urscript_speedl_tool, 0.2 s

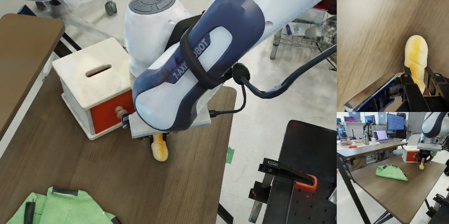R -23 717 523, 0 100 0, -97 0 -23, 22. Camera 732, 0 77 64, 100 0 0

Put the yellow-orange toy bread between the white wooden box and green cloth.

speedl(in_tool([0.002, -0.001, -0.101, 0.00, 0.00, 0.00]), a=5)
rq_move(253)
